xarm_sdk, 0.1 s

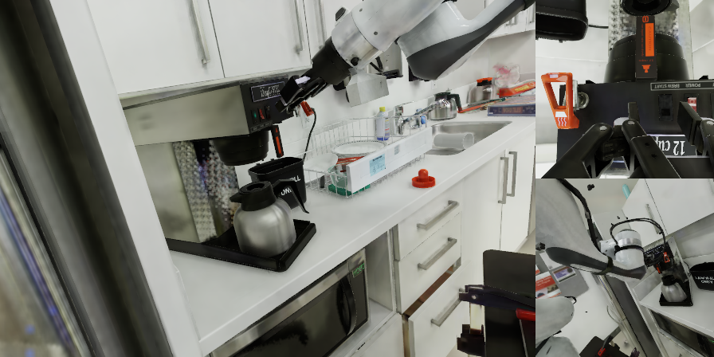R 538 -219 377, 87 -11 -48, 13 99 2, 38. Camera 222 349 418, 56 -78 -29, -83 -53 -18
arm.set_servo_cartesian([538.5, -218.6, 377.5, 177.5, 61.5, 170.3])
arm.set_gripper_position(385)

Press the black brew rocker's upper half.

arm.set_servo_cartesian([519.3, -214.9, 378.3, 180.1, 58.0, 173.5])
arm.set_gripper_position(797)
